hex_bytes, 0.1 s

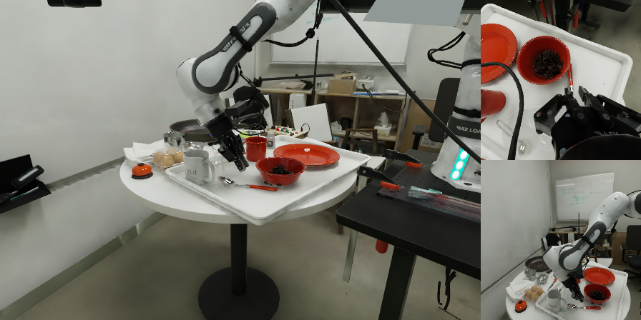R 8 331 848, 50 85 -15, -33 3 -94, 26. Camera 408, 0 35 94, 100 0 0

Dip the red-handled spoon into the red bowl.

80481481A8227F87C9B48
